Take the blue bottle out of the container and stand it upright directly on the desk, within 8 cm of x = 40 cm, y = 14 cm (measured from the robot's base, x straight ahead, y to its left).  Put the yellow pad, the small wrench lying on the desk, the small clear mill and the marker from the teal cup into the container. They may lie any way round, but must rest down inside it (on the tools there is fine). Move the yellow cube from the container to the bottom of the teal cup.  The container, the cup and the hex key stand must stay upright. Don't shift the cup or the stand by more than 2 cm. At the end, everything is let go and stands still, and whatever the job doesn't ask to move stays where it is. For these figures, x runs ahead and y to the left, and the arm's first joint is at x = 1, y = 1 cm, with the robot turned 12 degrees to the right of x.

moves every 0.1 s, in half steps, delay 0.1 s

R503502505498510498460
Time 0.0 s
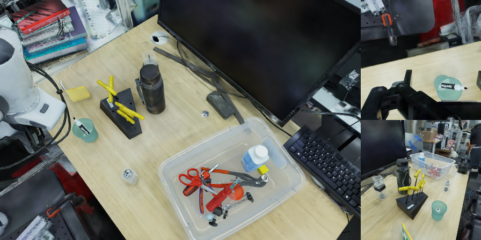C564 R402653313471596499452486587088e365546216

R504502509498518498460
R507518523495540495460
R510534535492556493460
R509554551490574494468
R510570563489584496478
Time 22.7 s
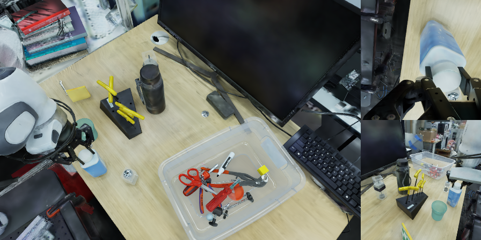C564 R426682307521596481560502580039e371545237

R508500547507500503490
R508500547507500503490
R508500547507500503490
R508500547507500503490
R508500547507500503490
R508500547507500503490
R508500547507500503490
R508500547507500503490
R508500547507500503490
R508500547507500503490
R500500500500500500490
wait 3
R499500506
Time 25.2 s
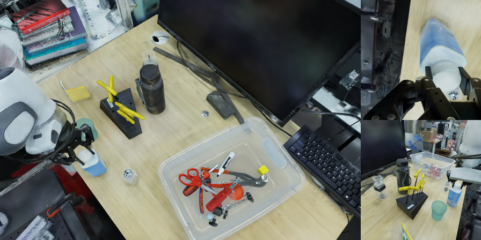C564 R426682308522596481560502580039e371545238

R509488559
R508492554
R507496552
R506498548
R506500546
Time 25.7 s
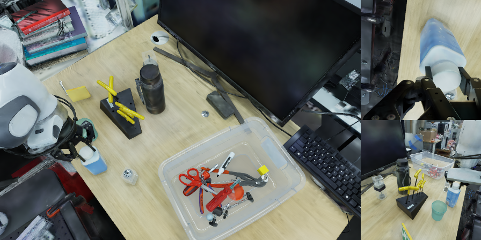C564 R427682310522595480560503580039e373545240

R506500544505502503490
R506500544505502503490
R506500544505502503490
R506500544505500503490
R505500542505500503490
R505500542505500503490
R505500542505500503490
R505500542505500503490
R505500542505500503490
R505500542505500503490
R505500542505500503490
R505500542505500503490
R505500542505500503490
R500500500500500500490
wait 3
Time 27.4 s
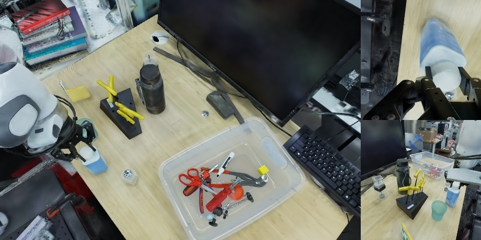C564 R427682310523595479560503580039e374545240

hold
hold
R499500504500500500537
R499500504500500500537
R499500504500500500537
R501494512502500500529
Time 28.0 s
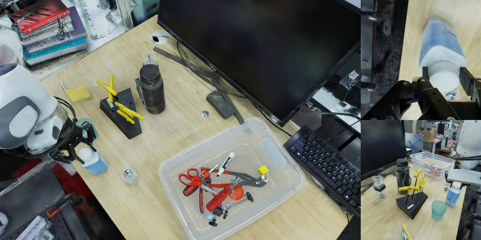C564 R426684307522595478560504580056e373545240

R499472525504500499519
R494452530504500499509
R486442540502490502500
R475436544499480506500
R460442560494458511500
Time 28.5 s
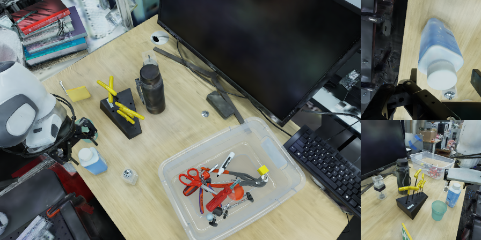C564 R425680311523595480558503581075e372545239

R447450575490440519500
R438462590489424523500
R430474601486416528500
R426490611484412530500
R424500617485408532500
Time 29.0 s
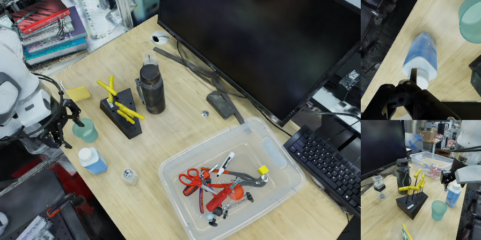C564 R416674325522596485516511598075e374545240

R427510623484406530500
R429516624486404528500
R432522626485404526500
R430526628487404525500
R432530628487404523500
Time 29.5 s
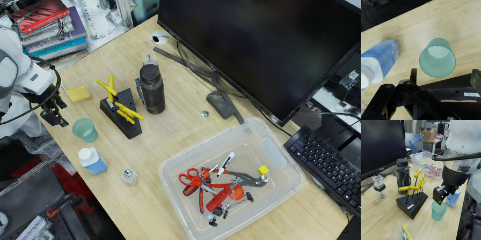C564 R402677345516598490456516589075e386547251

R432534628489404523500
R436538627490404521500
R438540626490404521500
R439542624492404518500
R441544622493402516500
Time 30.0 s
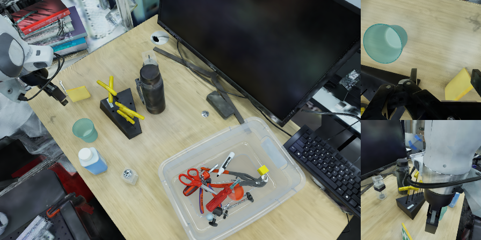C564 R390683365509599494412511547075e398556267

R443548621495402515500
R444552619495402513500
R446556616497404513500
R448560616498404511500
R452562609498408509500
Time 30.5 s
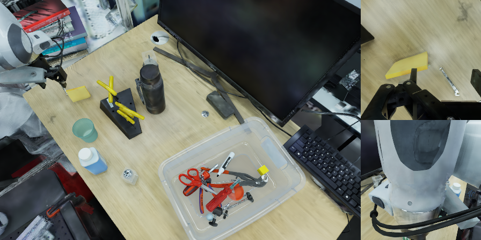C564 R379691383503600499401503487075e406569282

R457564602500414508500
R467562583499432506500
R478558566498448502500
R490542545498468500500
R499526531498482498500
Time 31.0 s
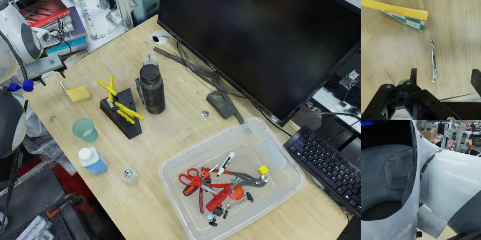C564 R371701395498600501414499449075e408582292

R505512521497490497500
R507504515497494495500
R508502510497494495500
R504504509
R503506505
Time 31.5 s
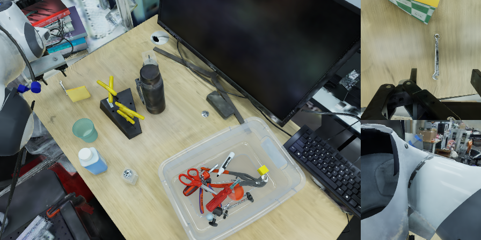C564 R371701397499600500416499445075e408585295

R505506503
R504506501
R504502499
hold
hold
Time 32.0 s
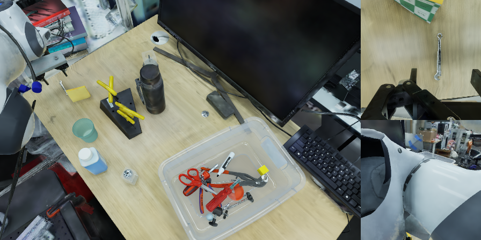C564 R372703398500600499417499445075e408587296

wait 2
R501518496
R505540493502498500500
R505560493
R499572496
R494566499
R492556502
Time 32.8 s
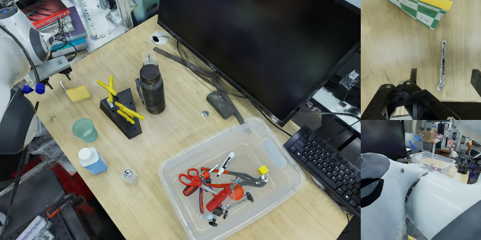C564 R373711396501600498418500443075e408589297

R491534506
R492516508
R494506510
R494502511
R494502510
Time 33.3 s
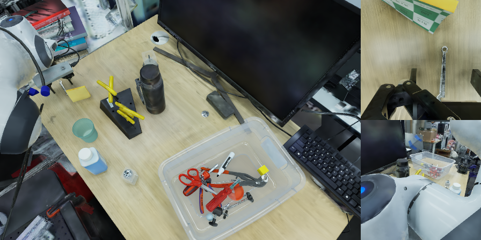C564 R373715396501600498418500443075e408592298

R494504510
R495504507
R497504503
R498504500
hold
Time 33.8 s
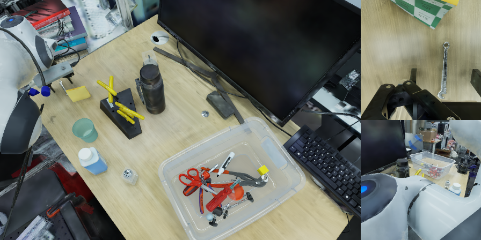C564 R373715397500600500417500444075e408592298

hold
hold
hold
hold
R500498498500498500460
R500498498500498500460
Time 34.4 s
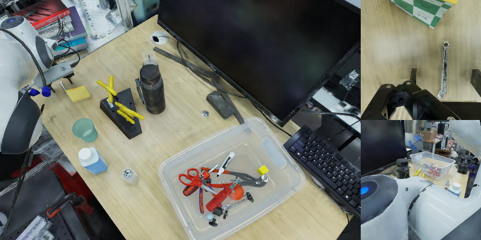C564 R372715397500600500417500444072e408592298

R500498498500498500460
R500498498500498500460
R500498498500498500460
R500498498500498500460
R500498498498500500469
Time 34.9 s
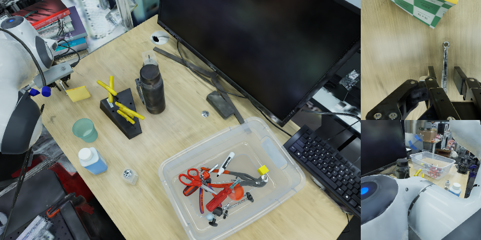C564 R372715398500600501417500444021e408592298

R499500496498500500479
R499500496498500500487
R499500496498500500487
R499500496498500500487
R499500496
R499500496
R499500496
R499500496
R499500496
R499500496
R499500496
R499500496
R499500496
R501500496
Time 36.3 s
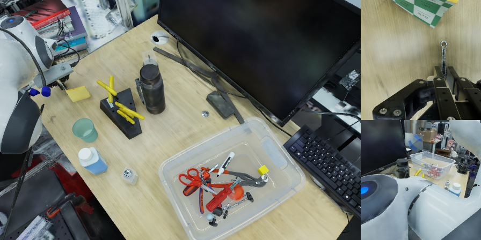C564 R372715398500600500417500444013e408592298

hold
hold
hold
R502478498
R503458497
R511412495
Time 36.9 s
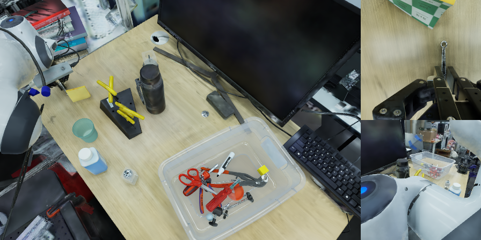C564 R372714397499600499417499444013e408590297

R520370496
R543336482
R562320468503502497490
R587324450505504495490
R605336438505506495490
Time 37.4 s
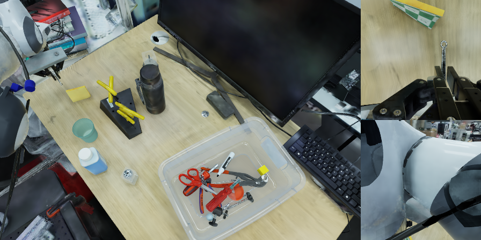C564 R377690395498600498417497444013e409578289

R619354427505508493490
R627368418505510493490
R637382414505510493490
R640390412505512493490
R648402410504512491490
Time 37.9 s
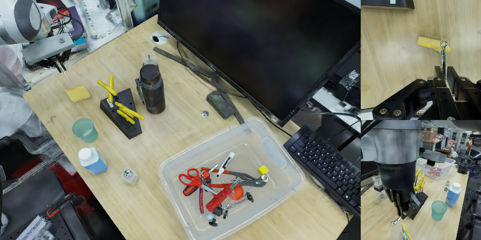C564 R399666383498600499414497449013e409561270

R652410409506514490490
R654420409506516489490
R658428408506518489490
R660438409506520489490
R662448409506522489490
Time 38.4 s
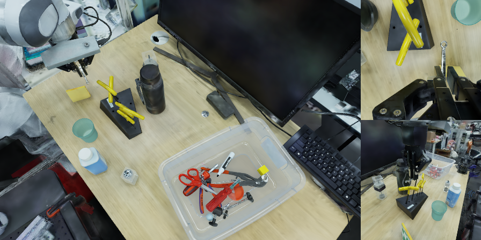C564 R427654367499600499409499459013e403551255

R666460410507524486490
R669468411507526486490
R670480417508528488490
R669488423510530488490
R671500431512530487490
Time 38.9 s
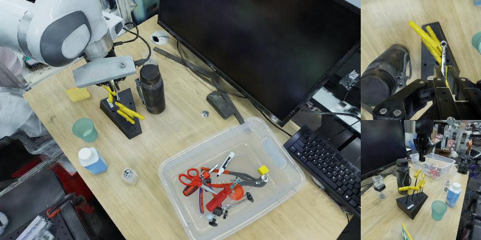C564 R456650349502600499403502475013e399548249

R672510437512530487490
R675520441512532487490
R679528446512532487490
R684536453512532487490
R688538460512532487490
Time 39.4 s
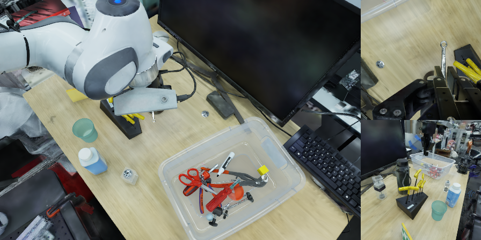C564 R485654332506600501400506495013e407550246

R692540470512534489490
R697540473512534489490
R700544478512532489490
R702546480510532490490
R703556484510530490490
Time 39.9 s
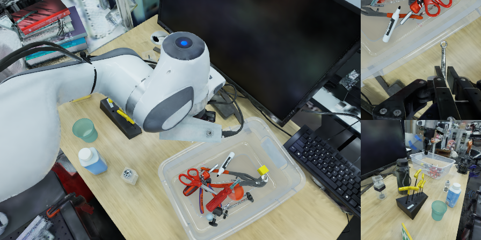C564 R515662321509600503401508514013e423557246

R704564488510530490490
R697582491510528490490
R692598496510526490490
R673624503508522488490
R659642506506520489490
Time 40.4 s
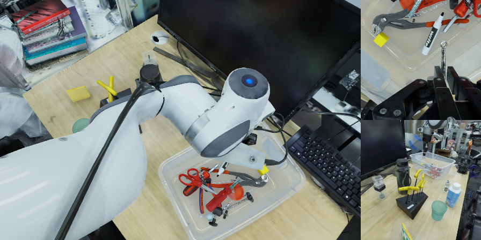C564 R543676314510599506405508530013e441573247

R629654510506516489490
R605658513504512489490
R579636515504510489490
R563612517501508487490
R553578517501506487490
